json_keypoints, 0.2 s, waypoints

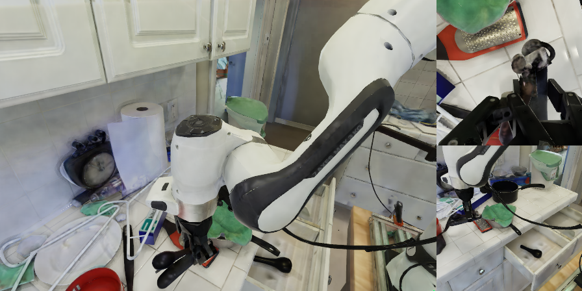R 522 289 118, 5 -2 -100, -92 39 -5, 38. Camera 347 535 598, 39 -76 -52, -87 -49 6
{"arm": {"points": [515.9, 291.2, 237.9, 548.3, 277.4, 119.6, 495.0, 300.1, 116.6]}}

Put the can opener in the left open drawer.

{"arm": {"points": [514.7, 289.4, 247.3, 528.7, 284.0, 127.8, 510.2, 291.5, 127.0]}}
